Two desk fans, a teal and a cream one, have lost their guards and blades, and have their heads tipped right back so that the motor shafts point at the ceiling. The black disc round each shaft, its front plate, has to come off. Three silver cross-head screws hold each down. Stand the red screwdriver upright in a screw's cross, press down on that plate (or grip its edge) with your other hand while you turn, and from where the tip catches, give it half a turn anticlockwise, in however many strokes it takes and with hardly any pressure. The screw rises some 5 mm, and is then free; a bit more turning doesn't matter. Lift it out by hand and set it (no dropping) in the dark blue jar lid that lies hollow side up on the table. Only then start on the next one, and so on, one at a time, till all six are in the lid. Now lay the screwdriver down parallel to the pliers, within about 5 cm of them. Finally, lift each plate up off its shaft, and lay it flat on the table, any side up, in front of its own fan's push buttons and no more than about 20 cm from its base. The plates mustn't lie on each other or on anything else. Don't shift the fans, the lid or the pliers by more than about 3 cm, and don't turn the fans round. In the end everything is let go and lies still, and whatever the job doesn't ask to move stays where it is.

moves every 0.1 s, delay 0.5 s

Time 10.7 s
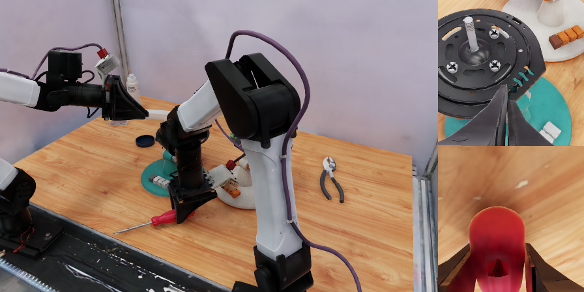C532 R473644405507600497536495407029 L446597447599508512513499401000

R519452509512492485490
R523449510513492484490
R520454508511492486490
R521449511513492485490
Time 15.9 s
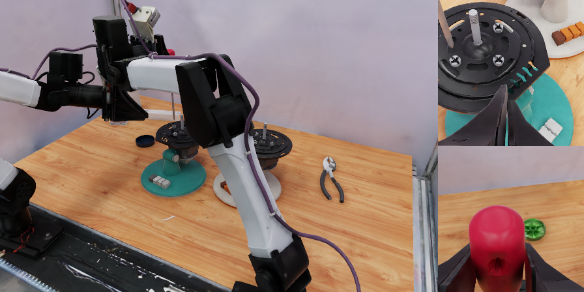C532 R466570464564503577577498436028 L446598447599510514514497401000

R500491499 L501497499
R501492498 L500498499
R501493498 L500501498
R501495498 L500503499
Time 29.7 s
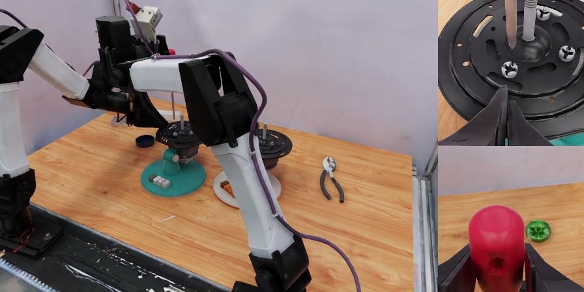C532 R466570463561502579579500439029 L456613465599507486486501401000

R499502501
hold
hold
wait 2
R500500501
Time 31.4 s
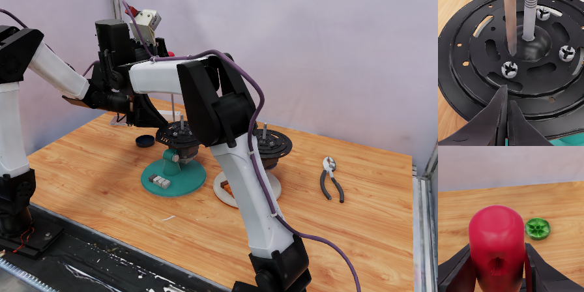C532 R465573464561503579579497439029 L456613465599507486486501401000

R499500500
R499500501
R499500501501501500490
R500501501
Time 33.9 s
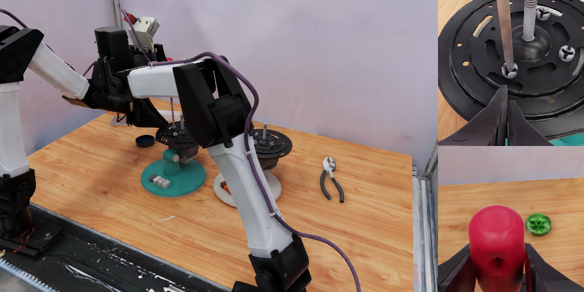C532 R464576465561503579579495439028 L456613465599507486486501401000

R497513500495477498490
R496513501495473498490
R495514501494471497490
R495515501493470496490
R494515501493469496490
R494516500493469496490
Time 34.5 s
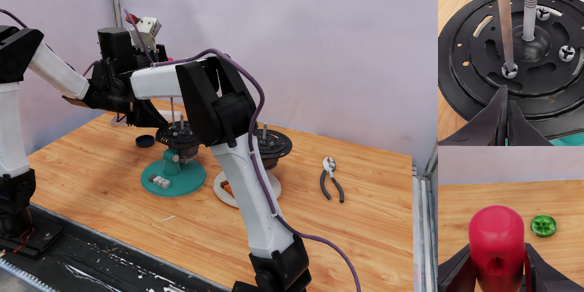C532 R465576465554503584584497446028 L456613465599507486486501401000

R495517499493469496490
R495517498493469496490
R495518498493469496490
R495519497493469496490
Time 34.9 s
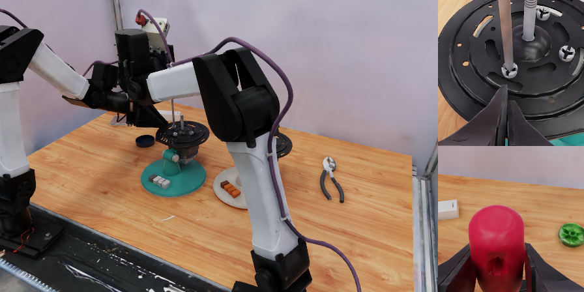C532 R465576465530504595595499470028 L456613465599507486486501401000

R495519495493469496490
R495519493493469496490
R495519492494469496490
R495519491494469496490
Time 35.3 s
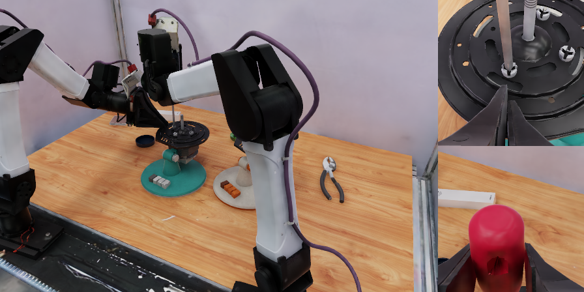C532 R465576466503505600600500497029 L456613465599507486486501401000

R496519490494469496490
R496518489494469496490
R497517489495469496490
R497517489495469496490
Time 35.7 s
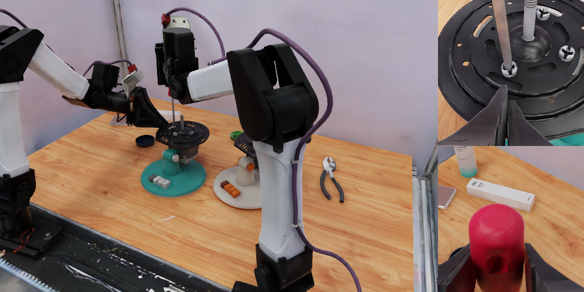C532 R465576467475505597597502524028 L456613465599507486486501401000

R497516490496469496490
R497515492496470496490
R497514492496470496490
R498513492496470496490
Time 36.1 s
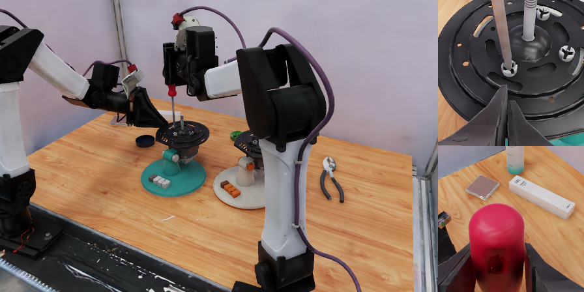C532 R465576466450504586586504550028 L456613465599507486486501401000

R498513492497470497490
R499512491498470497490
R500510491498471497490
R501509492499471498490
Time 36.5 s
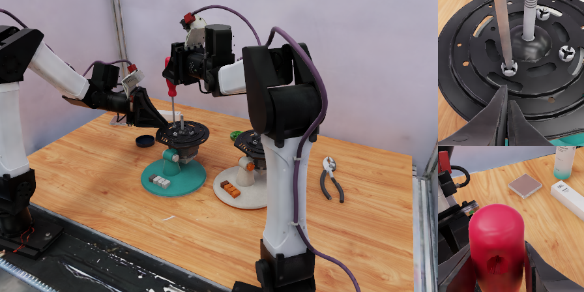C532 R464576466428503569569505572028 L456613465599507486486501401000

R501506492500471498490
R502502491502471499490
R503501492503475499490
R504499492504479499490
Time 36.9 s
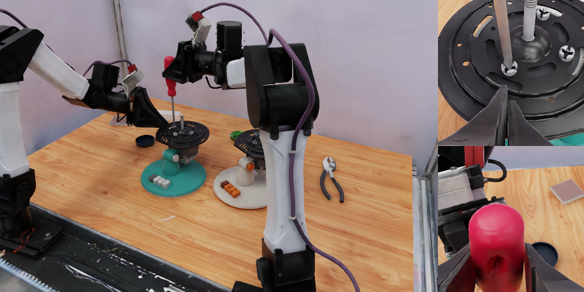C532 R464576466411503546546505589028 L456613465599507486486501401000

R504495494505491499490
R505491496505500499490
R505485497507508500490
R506479498509512500490
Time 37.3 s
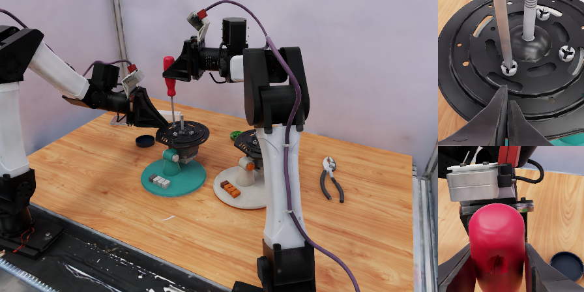C532 R463576466402502520520506598028 L456613465599507486486501401000

R505476498509512500490
R504472499508511500490
R504470499506509500490
R504468499506509500490
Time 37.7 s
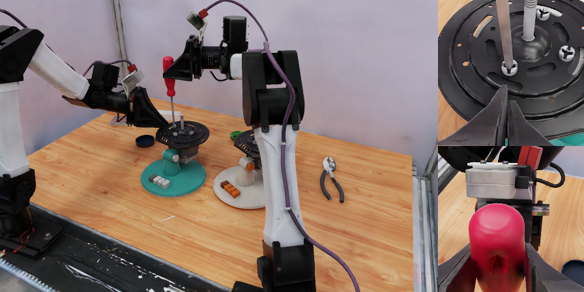C532 R463575465401502513513504599028 L456613465599507486486501401000

R504464499504508500490
R504461498503508500490
R504461497504506500490
R504461495506505500490
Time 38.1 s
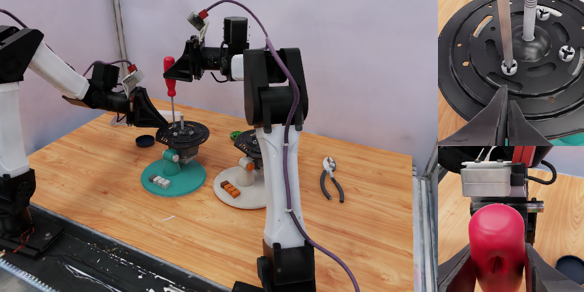C532 R464575465402503520520504598028 L456613465599507486486501401000

R503461493507503500490
R503461492508502500490
R503461491508502501490
R503461491509501501490
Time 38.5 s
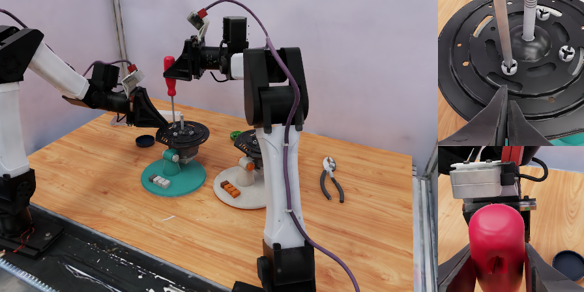C532 R464576466403504525525507597028 L456613465599507486486501401000

R502462490509501501490
R502467492508500501490
R501479496506500501490
R500496501
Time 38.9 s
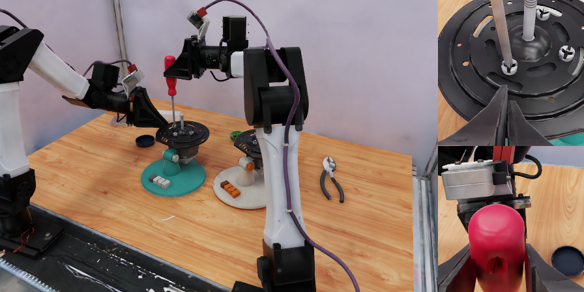C532 R464575467404506527527509596029 L456613465599507486486501401000

R500511504
R499514505
R499514505
R499514505
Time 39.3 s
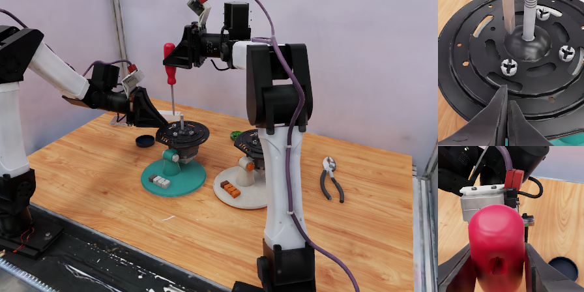C532 R465563463404502527527501596028 L456613465599507486486501401000

R499514505
R499513504
R500512503
R500508502
R500503501
hold
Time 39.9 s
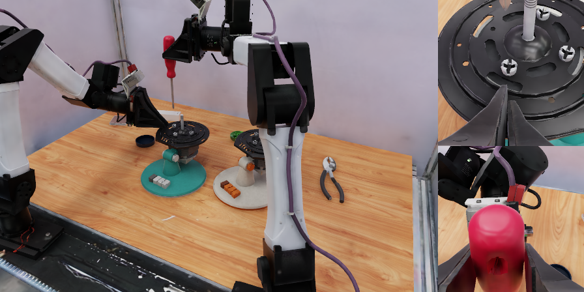C532 R465562463404502527527500596028 L456613465599507486486501401000

R500498499
R500498499
R500498499
hold
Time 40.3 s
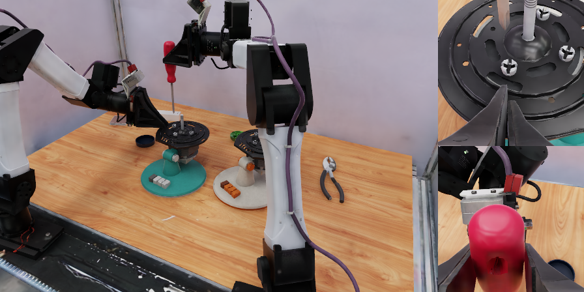C532 R464566464404503527527502596028 L456613465599507486486501401000

hold
R500499500500504500490
R500500502499508499490
R500500502499516499490
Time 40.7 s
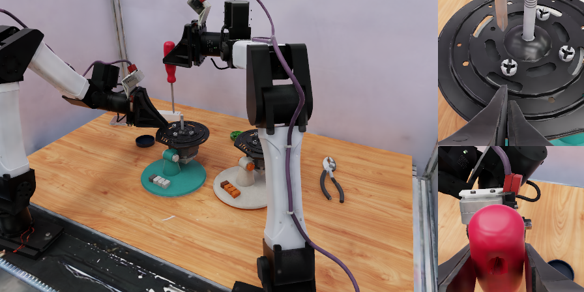C532 R464566465404502528528502596028 L456613465599507486486501401000

R502493501501522500490
R502485498503526500490
R500473496507527500490
R500467498509528501490
R502470500509529501490
R504475502507530501490
R505478504506531502490
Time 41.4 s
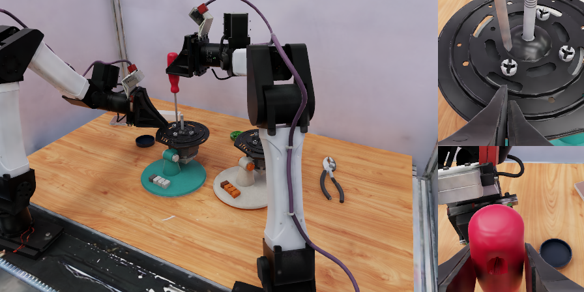C532 R466575466410508543544509589028 L456613465599507486486501401000

R506478503506531502490
R508476503506532502490
R509474502507532503490
R511471502508532503490
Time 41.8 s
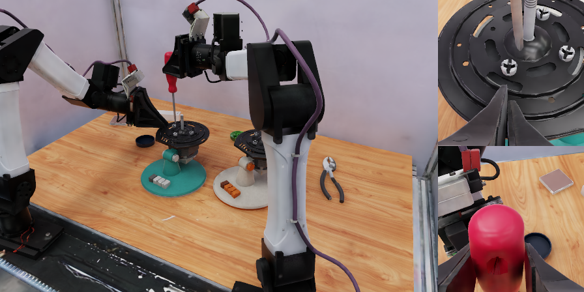C532 R465573464424509564564504576028 L456613465599507486486501401000

R512472501508532503490
R513472501507533504490
R513472500508533504490
R514472499508533504490
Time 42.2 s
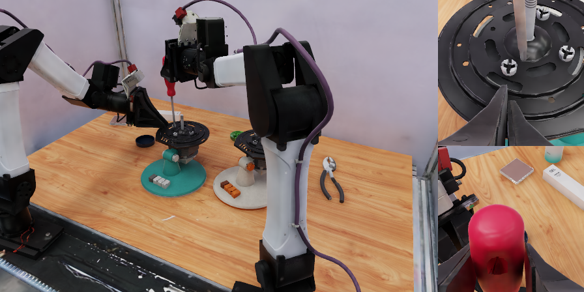C532 R463575464446512583584501554028 L456613465599507486486501401000

R514473500508533505490
R514474501507533505490
R513476502507533505490
R510478504506533505490
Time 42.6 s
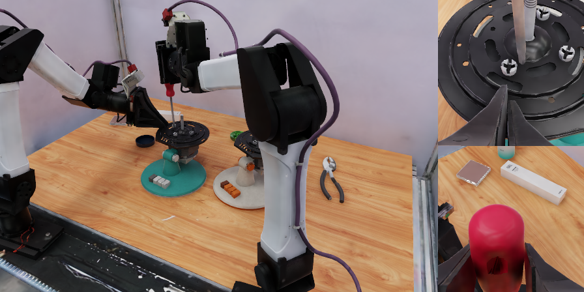C532 R463575464467512594594498533028 L456613465599507486486501401000

R510481502506533505490
R510483501506532505490
R510486498505531504490
R510488497505530504490
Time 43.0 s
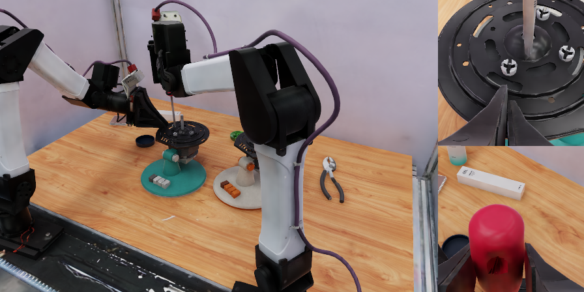C532 R464574463494509599600495506028 L456613465599507486486501401000

R508488497505525505490
R507490496504519504490
R506491496504513504490
R504491496504508504490
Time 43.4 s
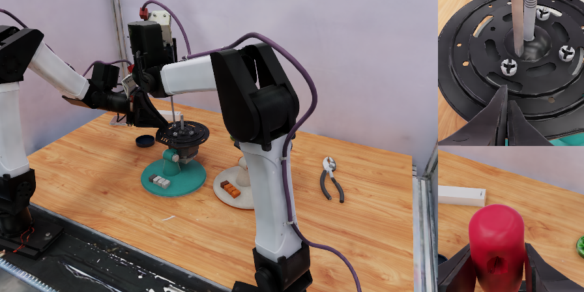C532 R464573464521506598598494479028 L456613465599507486486501401000

R500490497504504505490
R497490498504502504490
R496491498503501504490
R496492498503501503490
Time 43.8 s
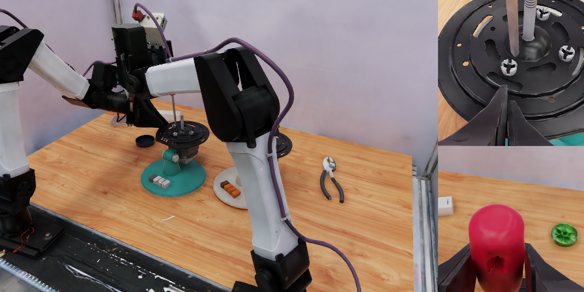C532 R466574464540505592592494461028 L456613465599507486486501401000

R495493498502501503490
R495493498502501503490
R495493498502500503490
R496494499
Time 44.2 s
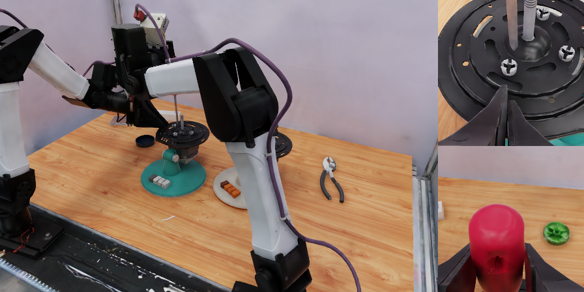C532 R467574464543504590590496458028 L456613465599507486486501401000

R499496500
R500497501
R501498501
hold
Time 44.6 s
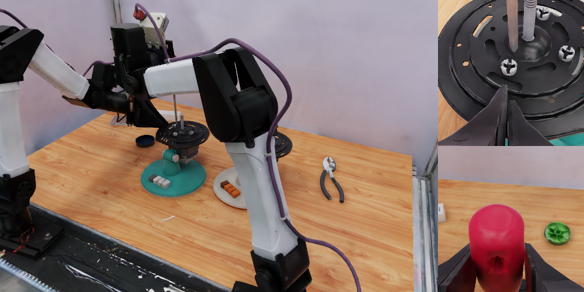C532 R466573463543504590590498457028 L456613465599507486486501401000

hold
hold
R501501501
R502501502
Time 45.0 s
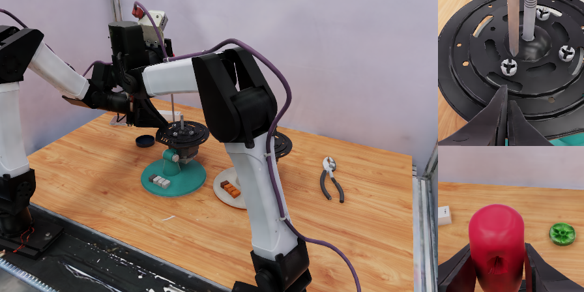C532 R465572463543503590590500457028 L456613465599507486486501401000

R501502502
R501503502
R500504502
R501505503499501499490
R500506503
R500506503
R501504502
R502502501
R502502501
R502503501500501499490
R502504502
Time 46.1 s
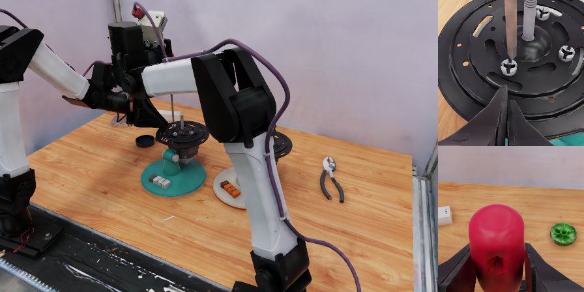C532 R465573464543503590590499457028 L456613465599507486486501401000

R501504502
R501505502499500499490
R501506501
R501506502498500498490
R501508502498501498490
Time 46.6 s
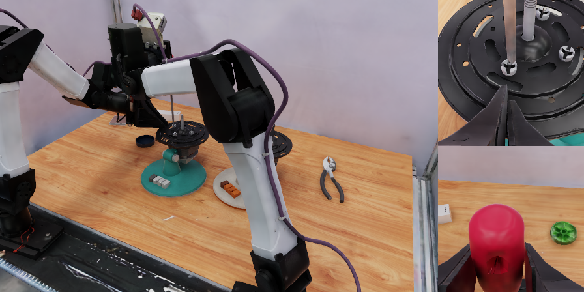C532 R465573464543503590590499457028 L456613465599507486486501401000

R501508502498500498490
R501507502
R501506502
R501506501
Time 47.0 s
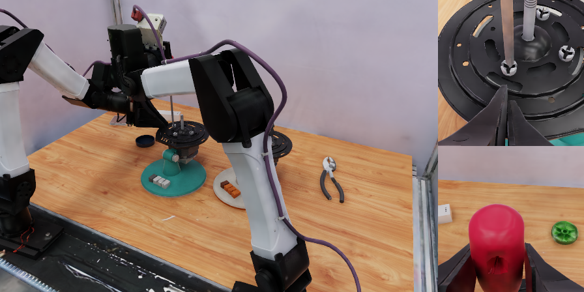C532 R464574464543504590590499457028 L456613465599507486486501401000

R501506502
R501506502
R501506501
R500506501
R500506501
R500506501
R499506500
R499506500
R499505500
R500505500
R500504500
R500504500
R500504500
R500504500
R500504500
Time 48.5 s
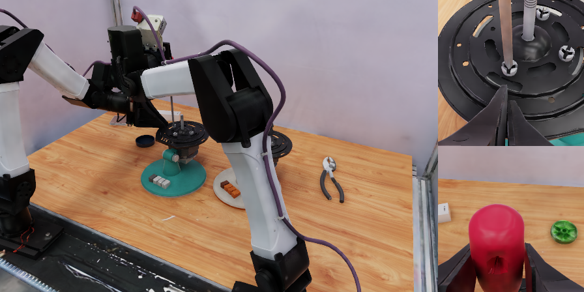C532 R465575464543504590590499457028 L456613465599507486486501401000

R500504500
R500504500
R500504500
R500504500
R500504499
R500504500
R498502499
R497501499500499500490
R497502499
R499502500
R502501500499501499490
R506502500499502498490
R506501500
R505502499
R501501499
R498501499500500500490
R498503499499498499490
R499506500498496499490
R500510500497490498490
R499513499496484498490
R498514499496477498490
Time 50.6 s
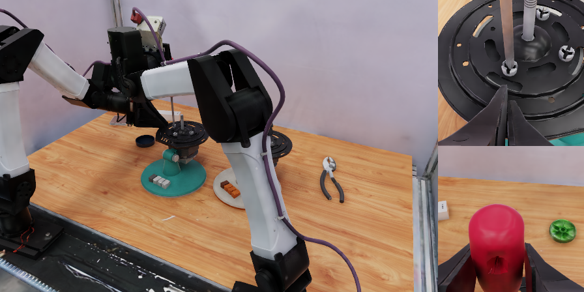C532 R465575464543504590590497457028 L456613465599507486486501401000

R497514500495473499490
R496514499495471499490
R496515499495470498490
R496515499495470498490
R495516498494470498490
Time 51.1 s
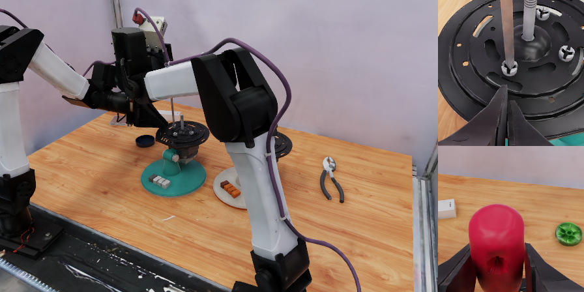C532 R465575464533504594594498467028 L456613465599507486486501401000

R495516498494469498490
R495517496494469498490
R495517494494469498490
R495517493494469498490
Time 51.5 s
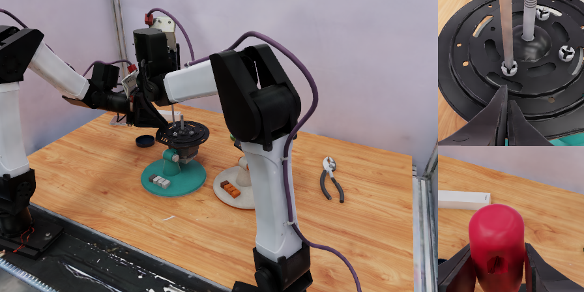C532 R465575464507504600600499494028 L456613465599507486486501401000

R495516492494469498490
R496516491495469498490
R497515490495469498490
R497515490495469499490
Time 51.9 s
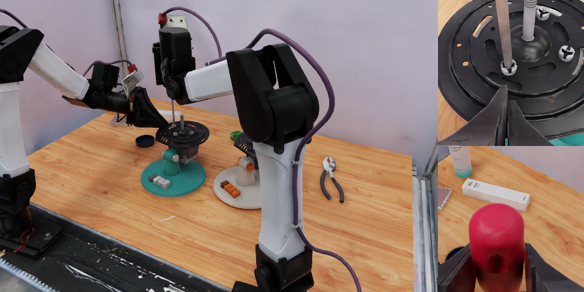C532 R465575466478504597598501522028 L456613465599507486486501401000

R497514491495469499490
R496513493496469499490
R496512494496469499490
R496511493496470499490
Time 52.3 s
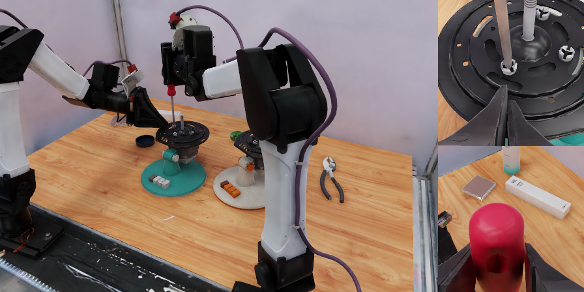C532 R464575466451504587587502549028 L456613465599507486486501401000

R497506493498470499490
R498501493500470499490
R498499493501474499490
R499499493502478499490
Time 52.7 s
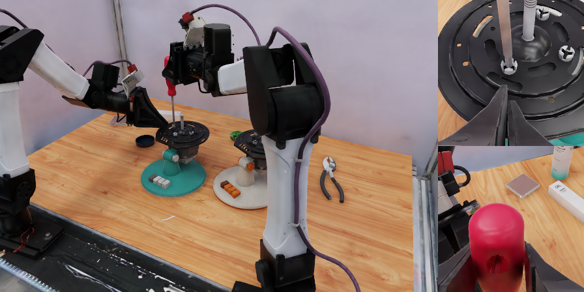C532 R464575465428503569569503572028 L456613465599507486486501401000

R500494494503490499490
R501489495505500499490
R502481497507507500490
R502473497509511501490
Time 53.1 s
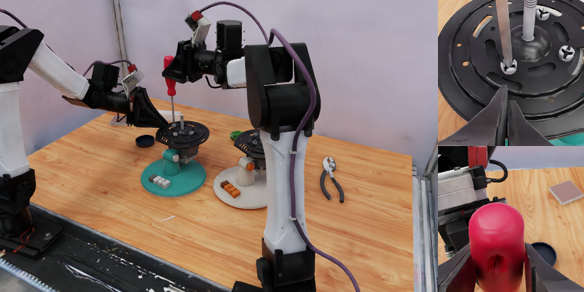C532 R464575465411503546546504589028 L456613465599507486486501401000

R504470498509512501490
R504466499509511501490
R504465499508509501490
R504463499506508501490
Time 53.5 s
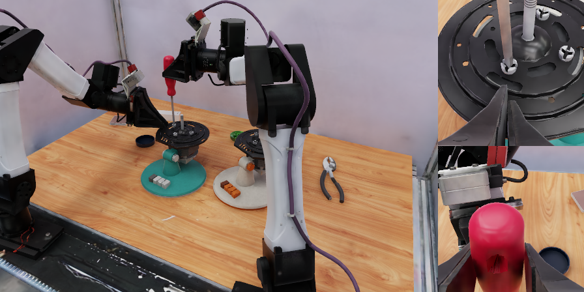C532 R464575465408503540540503592028 L456613465599507486486501401000

R504461498505508500490
R504459498503508500490
R504448497503506500490
R504436495504505501490
